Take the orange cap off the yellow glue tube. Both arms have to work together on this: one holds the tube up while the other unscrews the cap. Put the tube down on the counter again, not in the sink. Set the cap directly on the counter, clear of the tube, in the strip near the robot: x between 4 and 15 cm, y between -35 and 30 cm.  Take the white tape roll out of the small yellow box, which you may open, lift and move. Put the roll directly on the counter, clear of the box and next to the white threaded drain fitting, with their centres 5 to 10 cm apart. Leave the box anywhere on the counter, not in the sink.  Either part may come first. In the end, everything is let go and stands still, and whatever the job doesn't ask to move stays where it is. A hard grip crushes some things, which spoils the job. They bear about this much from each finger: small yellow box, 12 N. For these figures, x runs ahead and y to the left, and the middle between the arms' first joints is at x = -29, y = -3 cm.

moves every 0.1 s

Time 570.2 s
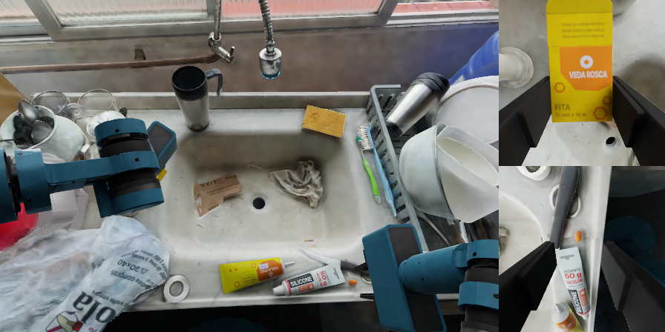C564 R563639256500600500504500400039e606611220 L453642313482595526549486586043e410543254

L497501501500496499500e500502500
hold
hold
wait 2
L501505500499500499500
L501509500498500497500
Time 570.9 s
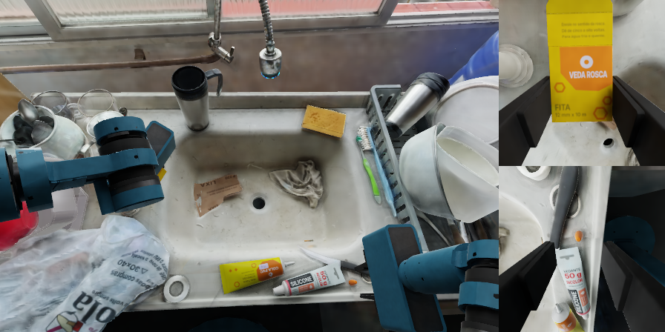C564 R563639256500600500504500400039e606611220 L453644313483595525547486587043e408544254

L500510500495501493500
L498510500494502490500
L498507500492501486500
L499505500490502484500
L499502501491502484500
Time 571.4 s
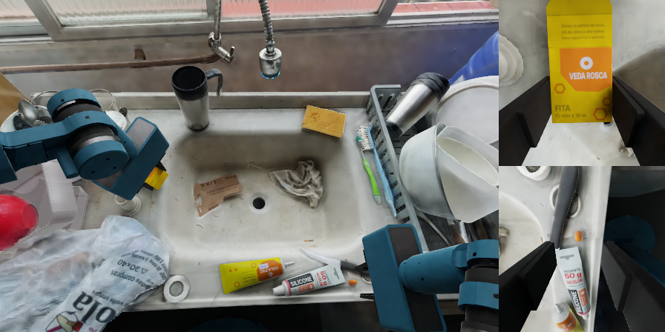C564 R563639256500600500504500400039e606611220 L453647313507599512548486587043e398549254

L500500499491501484500
L500499500495500491500
hold
hold
hold
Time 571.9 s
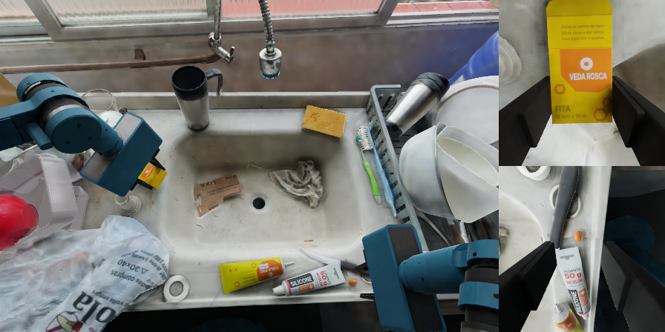C564 R563639256500600500504500400039e606611220 L453647313518598506547486587043e393552253

L502498498
L505495497
L507493496
L508492496
L508492496501500502500
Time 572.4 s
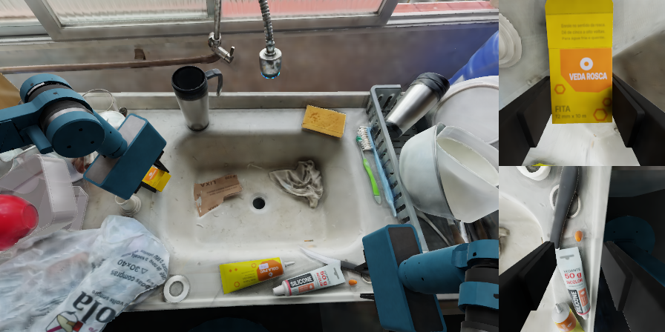C564 R563639256500600500504500400039e606611220 L456645311518598506546486588043e394550253

L507493496503499505500
L505494498505499509500
L503494499507499511500
L503494499507499512500
L501494499507499512500
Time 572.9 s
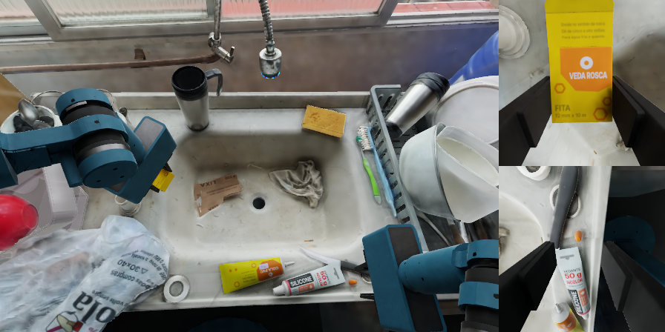C564 R563639256500600500504500400039e606611220 L458642310500599516546486588043e402544254

L501496500504500507500
hold
hold
hold
hold
L502500499501503501500e500499500
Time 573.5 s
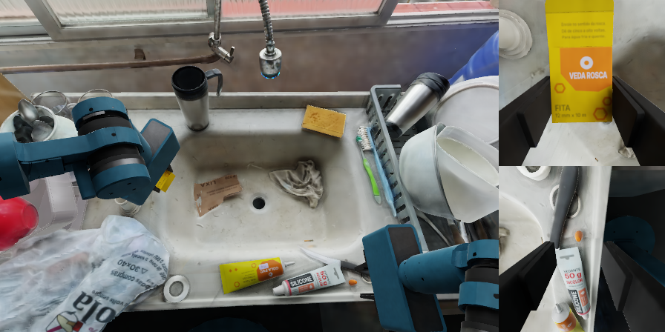C564 R563639256500600500504500400039e606611220 L459641309495598518547486587043e405542254

L507499496503511502500e500496500
L514498491505522504500e501492501
L520497484507532507500e503489501
L525498475508540508500e503486501
L528499465507545508500e503484501
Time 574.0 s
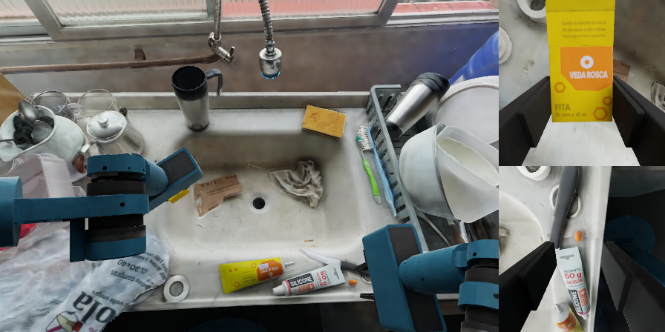C564 R563639256500600500504500400039e606611220 L469640301499595530587486547043e406537255

L527500456507547509500e504483500
L524501447506547508500e504483500
L519503441503546507500e503484500
L513503440502542506500e503485499
L507502444501535505500e503488499
